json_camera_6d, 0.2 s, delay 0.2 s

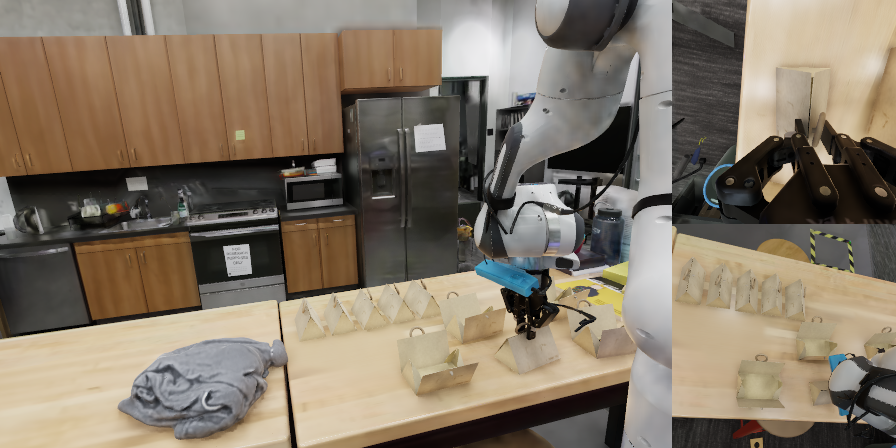R 437 247 810, 8 97 24, -36 -20 91, 25. Camera 539, -7 -97 -25
{"arm": {"position": [0.437, 0.247, 0.810], "rotation": [-0.930, 0.157, -0.331, -0.358, -0.195, 0.913], "gripper": 0.025}}

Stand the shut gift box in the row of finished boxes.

{"arm": {"position": [0.434, 0.246, 0.807], "rotation": [-0.930, 0.158, -0.331, -0.359, -0.204, 0.911], "gripper": 0.000}}
